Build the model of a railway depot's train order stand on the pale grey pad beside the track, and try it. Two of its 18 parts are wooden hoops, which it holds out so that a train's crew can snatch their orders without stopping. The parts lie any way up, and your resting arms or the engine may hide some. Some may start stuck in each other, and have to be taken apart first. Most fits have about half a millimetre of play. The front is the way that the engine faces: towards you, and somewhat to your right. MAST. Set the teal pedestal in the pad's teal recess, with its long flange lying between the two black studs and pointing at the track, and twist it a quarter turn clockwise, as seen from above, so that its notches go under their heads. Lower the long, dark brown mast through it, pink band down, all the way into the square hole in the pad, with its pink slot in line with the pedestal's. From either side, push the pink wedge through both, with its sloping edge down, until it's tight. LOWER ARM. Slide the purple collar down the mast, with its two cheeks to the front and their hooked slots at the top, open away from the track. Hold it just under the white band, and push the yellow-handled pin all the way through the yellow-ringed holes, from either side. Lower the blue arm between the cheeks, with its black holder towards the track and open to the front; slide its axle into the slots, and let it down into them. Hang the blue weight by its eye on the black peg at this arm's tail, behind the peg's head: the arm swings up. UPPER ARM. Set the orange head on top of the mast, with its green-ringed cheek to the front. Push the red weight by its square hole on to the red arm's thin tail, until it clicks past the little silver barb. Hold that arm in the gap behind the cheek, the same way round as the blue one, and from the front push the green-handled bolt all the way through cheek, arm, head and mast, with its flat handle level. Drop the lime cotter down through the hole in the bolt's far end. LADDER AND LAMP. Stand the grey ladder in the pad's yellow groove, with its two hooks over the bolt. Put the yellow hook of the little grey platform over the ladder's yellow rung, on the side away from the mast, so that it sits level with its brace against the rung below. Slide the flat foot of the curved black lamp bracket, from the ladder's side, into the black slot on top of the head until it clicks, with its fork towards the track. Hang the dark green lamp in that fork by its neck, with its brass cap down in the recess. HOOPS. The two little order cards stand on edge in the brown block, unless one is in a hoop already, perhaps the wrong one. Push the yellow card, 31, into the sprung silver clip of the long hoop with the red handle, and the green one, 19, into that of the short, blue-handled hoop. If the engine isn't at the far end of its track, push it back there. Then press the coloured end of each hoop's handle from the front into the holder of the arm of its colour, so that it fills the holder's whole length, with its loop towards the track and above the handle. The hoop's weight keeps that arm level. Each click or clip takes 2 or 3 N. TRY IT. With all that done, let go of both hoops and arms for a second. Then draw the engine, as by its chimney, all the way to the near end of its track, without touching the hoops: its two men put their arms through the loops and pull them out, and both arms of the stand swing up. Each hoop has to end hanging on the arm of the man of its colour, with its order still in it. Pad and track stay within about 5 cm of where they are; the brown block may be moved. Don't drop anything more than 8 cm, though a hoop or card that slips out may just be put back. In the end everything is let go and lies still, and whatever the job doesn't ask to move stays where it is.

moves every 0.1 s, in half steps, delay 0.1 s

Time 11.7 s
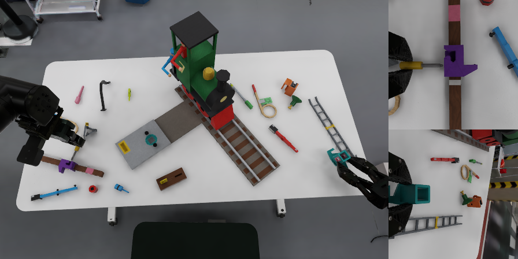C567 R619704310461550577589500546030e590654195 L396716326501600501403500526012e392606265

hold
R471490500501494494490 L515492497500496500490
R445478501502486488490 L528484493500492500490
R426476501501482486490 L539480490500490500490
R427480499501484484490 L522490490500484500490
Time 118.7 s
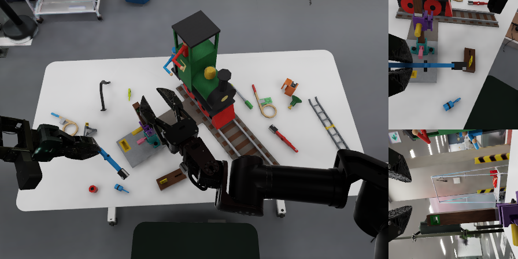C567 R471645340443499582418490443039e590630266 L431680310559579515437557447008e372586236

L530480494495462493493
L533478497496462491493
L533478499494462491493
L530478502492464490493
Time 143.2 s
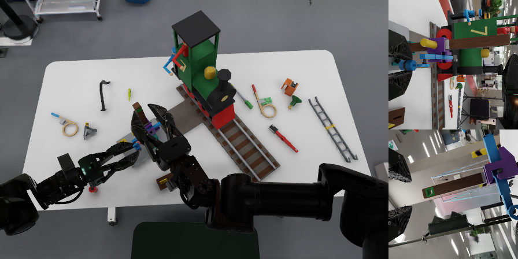C567 R466647330443495582421475444039e585638262 L456693316580524555557502418016e379611247

L496498511
L496498511
L498498508
L499498506
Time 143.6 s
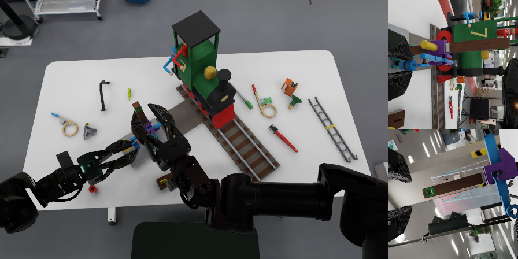C567 R466647330443495582421475444039e585638262 L455693318580524555556502417017e379611247

L499498506
L499498504
L499498504
L499498504
L499498504
L499498504
L499498504
hold
L505498495
L508496489
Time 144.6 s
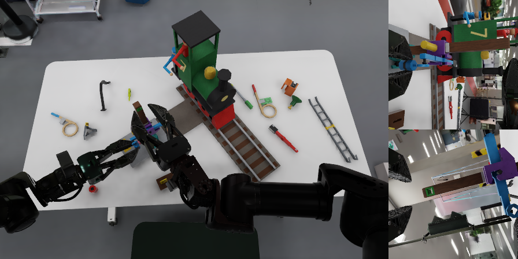C567 R466647330443495582421475444039e585638262 L455692318580524555557502418016e380611247

L506498489
L507500485
L510500482
L512500480
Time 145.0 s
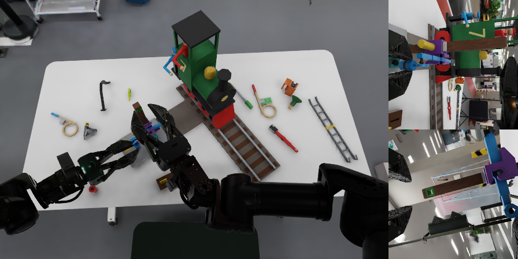C567 R466647330443495582421475444039e585638262 L456691317579523556557502418016e379610247

L504502491
L498502498
L496502501
L497502504
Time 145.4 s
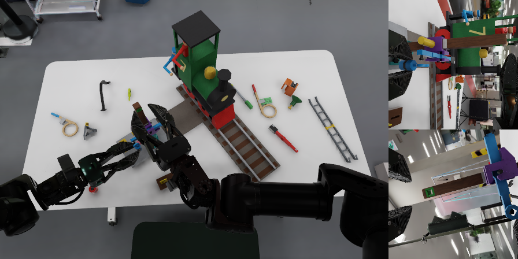C567 R466647330443495582421475444039e585638262 L456691316579524556557502418016e379610246

hold
hold
L504500493
L504500493
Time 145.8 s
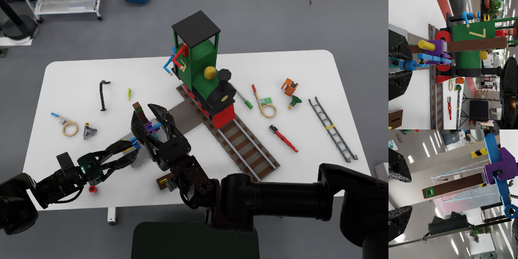C567 R466647330443495582421475444039e585638262 L455692317579524556557502418016e379610247

L503500495
L501500496
hold
hold
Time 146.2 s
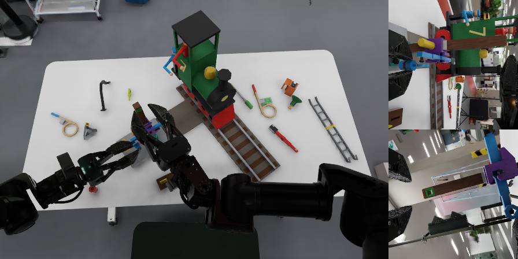C567 R466647330443495582421475444039e585638262 L456691317580524555557502418017e379610247

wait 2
L500502502
L497502504
L497502505
L496502507
L496500507
L495500505
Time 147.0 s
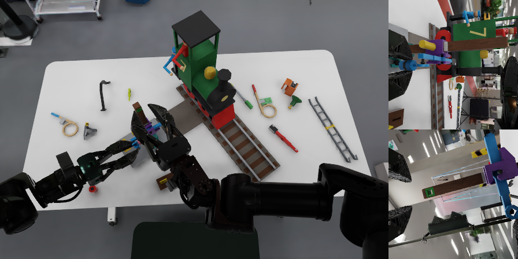C567 R466647330443495582421475444039e585638262 L455692317580524555556502417017e379610247

L497500505
L496502507
L496500507
L499498506
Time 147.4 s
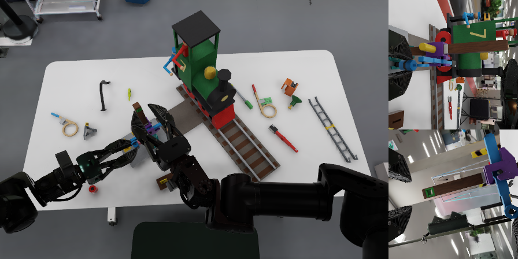C567 R466647330443495582421475444039e585638262 L454692318580524555556502417017e379610247

L497498505
L496500507
L497502505
L499500504
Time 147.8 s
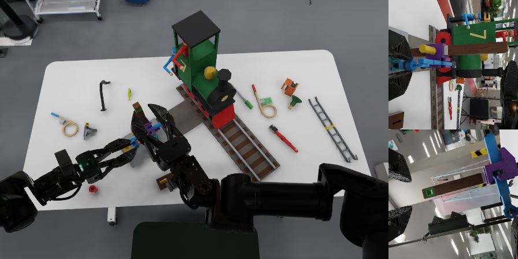C567 R466647330443495582421475444039e585638262 L454692319580524555556502417017e379610247

hold
hold
L500504500500504500490
L502506498500510500490
L502518502500506502490
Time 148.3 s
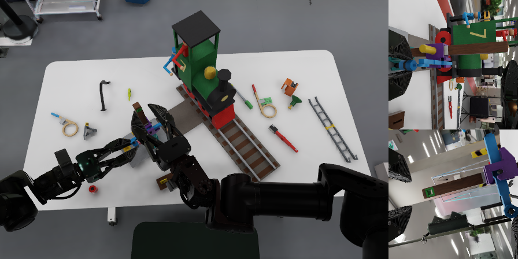C567 R466647330443495582421475444039e585638262 L454692319581524553554502416016e380611248

L503530505
L507536506
L509536506
L507522504
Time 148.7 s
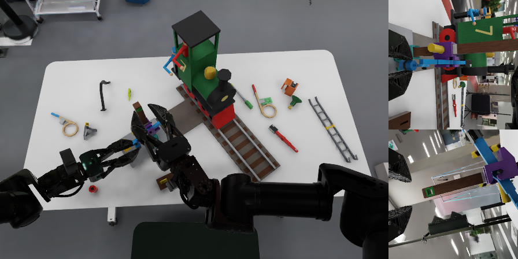C567 R466647330443495582421475444039e585638262 L455697320582525552553503415016e383615250

L509518504
L509516508
L511518506
L505512503
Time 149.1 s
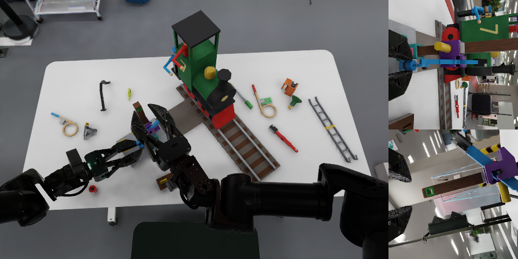C567 R466647330443495582421475444039e585638262 L456701321582525552553503415016e386619252

L507508504
L507508506
L511510508
L509510508
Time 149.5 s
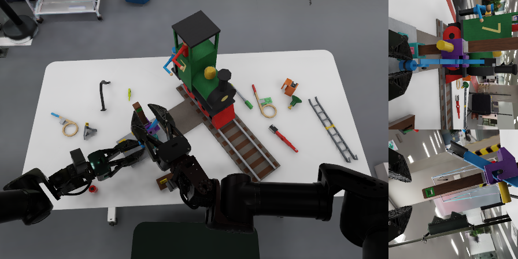C567 R466647330443495582421475444039e585638262 L458703322582525552553502415016e387620253

L509508506
L504506503
hold
hold
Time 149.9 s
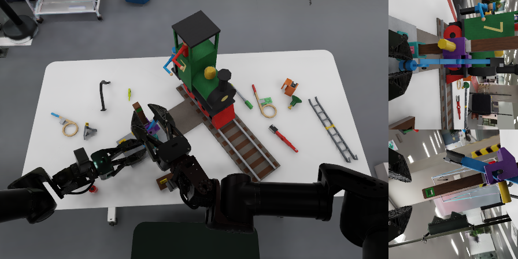C567 R466647330443495582421475444039e586638262 L459704323582525552553502415016e389622254

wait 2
R527492510492506498500 L500502500500500500514
R555484521484512497500 L500502500500500500514
R570472529484516497500 L500500500500500500512
R543478517492510498500 L498500500500500500506
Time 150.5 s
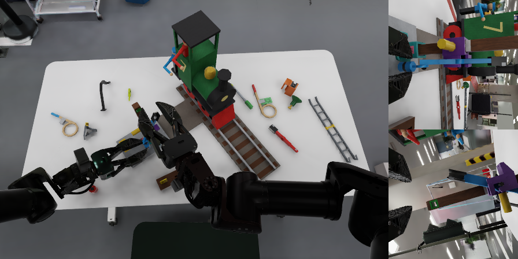C567 R472647332448503585418472450039e590635262 L459704323582524552553503415025e389622254

R542480515492508498500
R555482520484512497500
R570470529484514497500
R541476517492508498500
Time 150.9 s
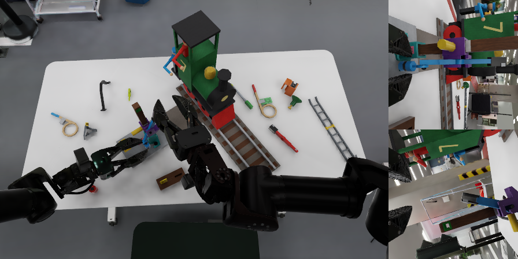C567 R483644336455513588414470460039e596630262 L459704323582524552553503415029e389622254

R543480517492510498500 L493498496
R555484520484512497500 L486496491
R568470528485514495500 L482494488
R543474519493508496500 L492496490
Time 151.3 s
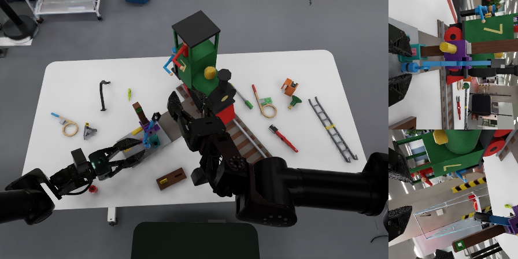C567 R493641340462523590410468470039e601624262 L457704322582525552553503416029e388622253

R543476519492508498500e518484491 L486492487
R555484520486512497500e522480490 L475488481
R570474527486516497500 L464488476
R541480517492510498500 L479490485
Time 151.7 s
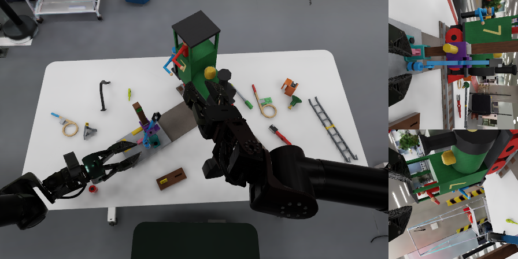C567 R504638344470532590407468480039e606619260 L453703319582525552553502415029e386620251

R545482519492510498500 L495494495
R557494520484512497500 L504496499
R574488529485516495500 L504496499
R547488522493510496500 L504496499
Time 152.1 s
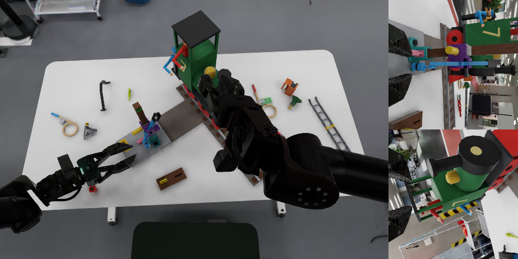C567 R514637347478541588406468491039e610613260 L451702317582525552554502416029e384620249

R545498519490510498500 L504498501
R557512522484512497500
R574510529485516495500
R547504520493510496500
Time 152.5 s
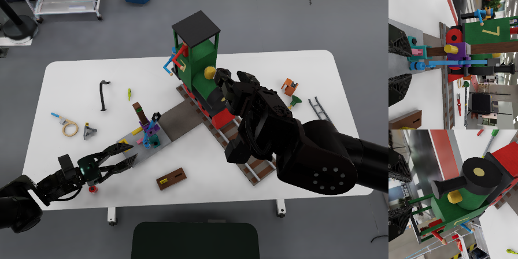C567 R525638351486550585404470501039e612609259 L451702317582525552553502415029e384620249

R541512519492510498500
R551528519486510497500
R564534525485514495500
R541518517492510498500e501506496
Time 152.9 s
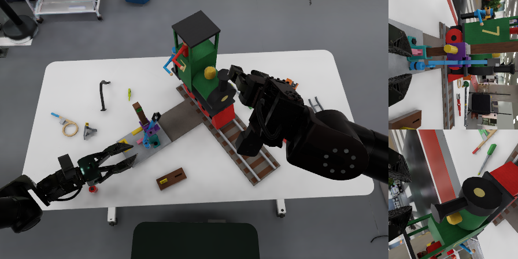C567 R535643355493557582404473511039e613608258 L451702317582524552553502415029e384620249

R536526514492508498500e498510498
R542544515488508498500
R551554519484512497500
R532532513490508498500
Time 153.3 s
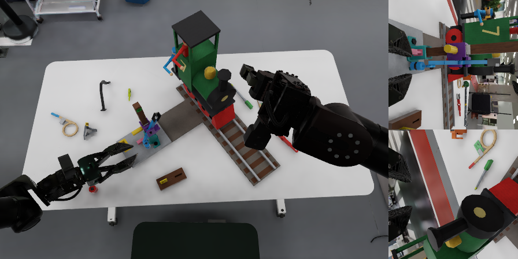C567 R544649359500563578405476519039e614608257 L451702317582524552553502415029e384620249

R531534510492506498500
R536546514488508498500
R550558516484512497500
R529536510490506498500
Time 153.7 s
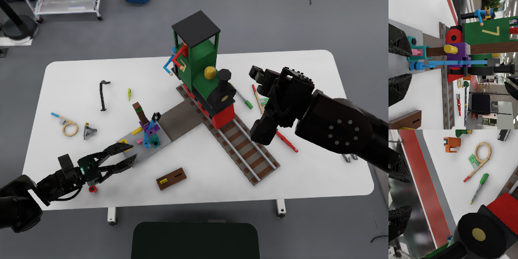C567 R552657362505569573406479527039e613609257 L451702317582524552553502415029e384620249

R529534510492506498500
R536546514488508498500
R550556516486510497500
R529536510492506498500
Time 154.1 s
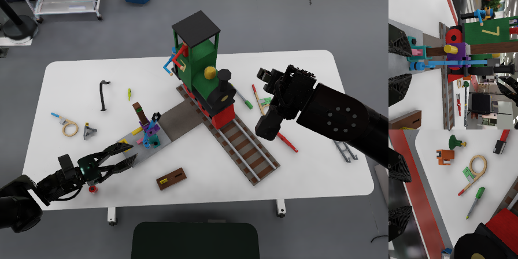C567 R560666364511574567407483533039e612610259 L451702317582524552553502415029e384620249

R528534512492508498500
R534544515488508498500
R547554518486510497500
R528532512492506498500
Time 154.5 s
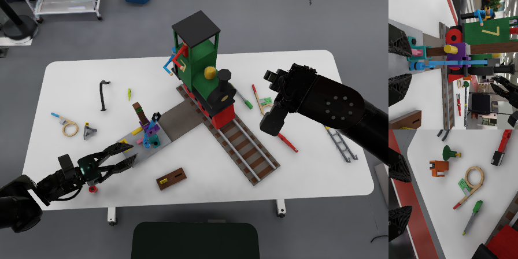C567 R568674367516578561409487540039e610611260 L451702317582524552553502415029e384620249

R529534510490506498500
R536544514488508498500
R549552518486512497500e471518521
R526534512492506498500e479516514
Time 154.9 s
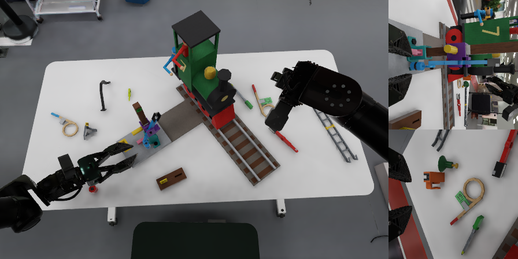C567 R576682369521582554412492546039e607612263 L451702317582524552553502415029e384620249

R524534513492508498500
R530540514490508498500
R534542515490508498500
R526534512492506498500
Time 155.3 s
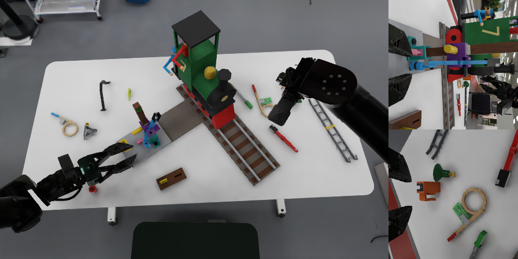C567 R583689372525585547414496551039e602614267 L451702317582524552553502415029e384620249

R516528511494504499500
R508524512
R504520511
R505516507
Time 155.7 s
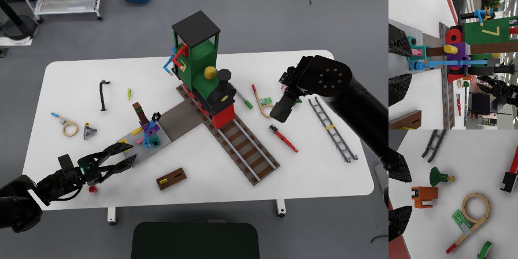C567 R587695374526586544416498554039e598615270 L451702317582524552553502415029e384620249

R503514507
R503514507
R503514507
R503512507
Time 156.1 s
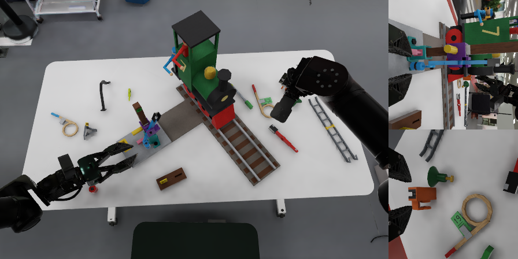C567 R588698375526586544416498554039e596615271 L451702317582524552553502415029e384620249

R501508504498500500500
R497504504
R495500503
R494500501
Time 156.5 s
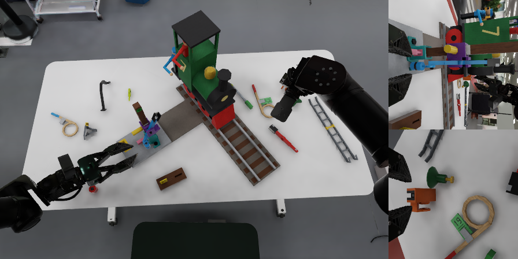C567 R589699376527586543416499554039e594615272 L451702317582524552553502415029e384620249

R496500499
R496500499
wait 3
R503510507
R506518511500500498500
R508520510
R506516509
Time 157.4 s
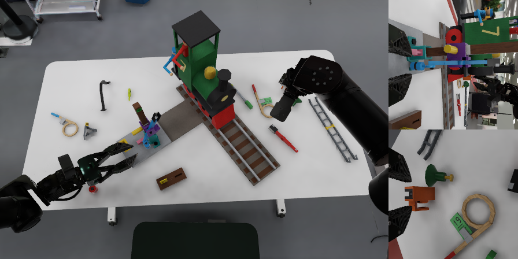C567 R589701377527586543416499554039e593616273 L451702317582524552553502415029e384620249

R507510506500500498500
R505508505
R505510507
R507512507
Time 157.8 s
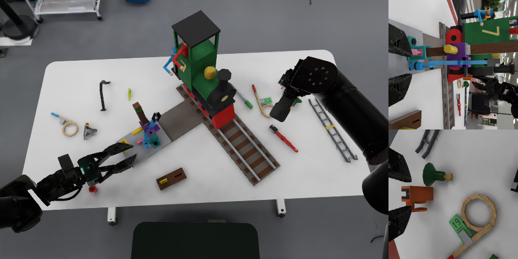C567 R590704379527586543416500554039e590616274 L451702317582524552553502415029e384620249

R507512507
R503506505
hold
hold
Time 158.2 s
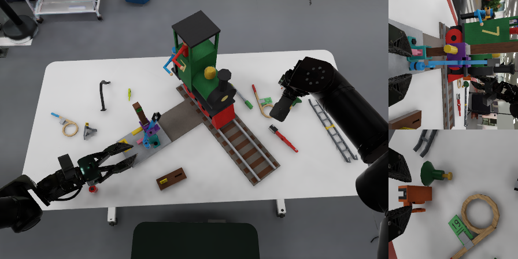C567 R590705380527586543416500554039e588617275 L451702317582524552553502415029e384620249

hold
hold
R502500500500500498460
R502500500500500500460
R500500500500500500469
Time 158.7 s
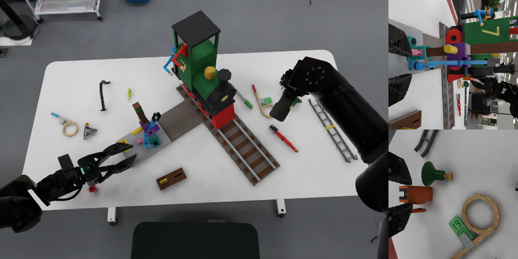C567 R591705380528586543416500554029e588617275 L451702317582524552553502415029e384620249

R500500500500500500473
R500500500500500500473
R500500500500500500473
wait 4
R498470500 L500500500500500500533
R498440498 L500500500500500500533
